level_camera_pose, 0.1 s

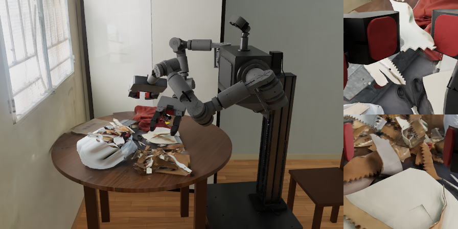R -55 785 1888, -26 34 -90, -97 -13 23, 106. L -184 593 1935, -27 52 81, 96 20 20, 3. Camera 880, 0 34 94, 100 0 0
R486696722474534410403487523106 L454648734473552581596520520003

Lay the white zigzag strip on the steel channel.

L453649733472553580596519520000
